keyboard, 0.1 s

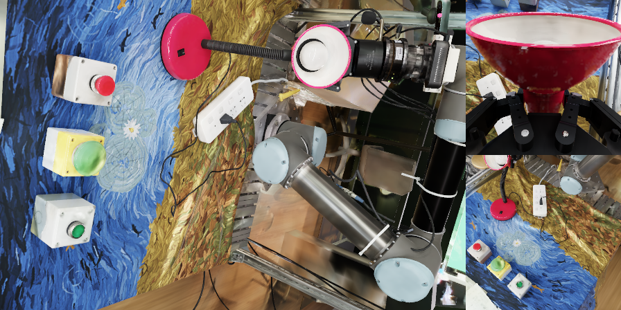R 734 400 -132, -50 87 5, 12 0 99, 52. Camera 623, 73 56 -40, 61 -79 0

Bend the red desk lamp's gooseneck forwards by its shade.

> x40
